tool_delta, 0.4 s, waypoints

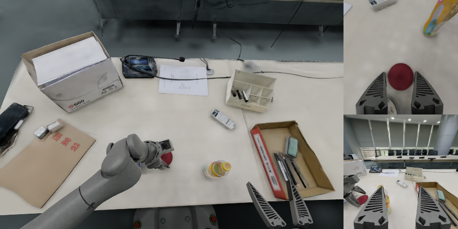R 327 500 -3, -5 36 93, 100 1 4, 119. L -5 744 121, 30 95 10, 33 0 -95, 103. Camera 760, 4 91 42, 100 -5 0

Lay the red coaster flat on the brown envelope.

R500500500500500500499 L499500501500500500469
